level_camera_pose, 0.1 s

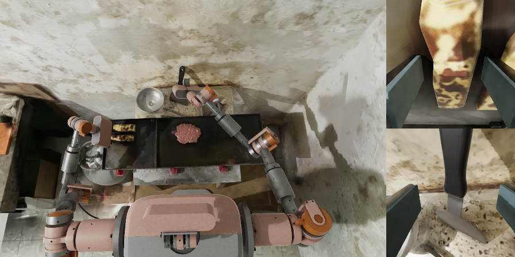R -72 1137 660, -27 67 69, 96 28 11, 60. L -430 1226 390, 35 93 5, -3 -4 100, 48. Camera 1324, -1 94 34, 100 1 0
R482784415473567569596528511060 L392807348535593505497496600048

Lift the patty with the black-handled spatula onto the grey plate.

R482786416473567569596527510044 L393805348535593505497495600047
